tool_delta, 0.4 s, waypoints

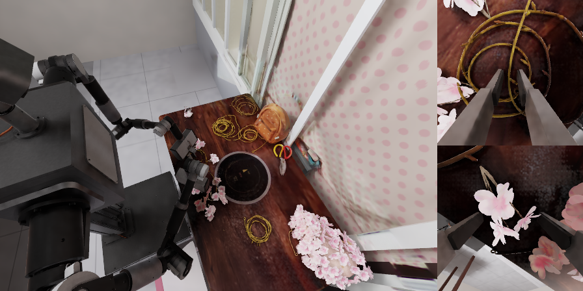R -122 949 314, -2 100 -1, 93 1 -36, 72. L -142 950 498, 30 94 -17, -48 0 -88, 18. Camera 971, 0 85 52, 100 0 0

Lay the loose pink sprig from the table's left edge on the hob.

R499500480500500500499 L505501486500500500506
